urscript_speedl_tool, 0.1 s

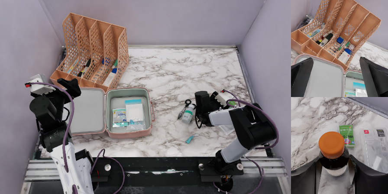R 401 912 484, 79 28 54, 57 -3 -82, 45. L -315 657 436, -13 6 99, 91 -40 14, 89. Camera 968, 1 87 50, 100 -1 0

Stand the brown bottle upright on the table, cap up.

speedl(in_tool([-0.022, 0.002, 0.004, 0.01, 0.00, -0.03]), a=5) # right
rq_move(146) # right
speedl(in_tool([0.000, 0.000, 0.000, 0.00, 0.00, 0.00]), a=5) # left
rq_move(0) # left
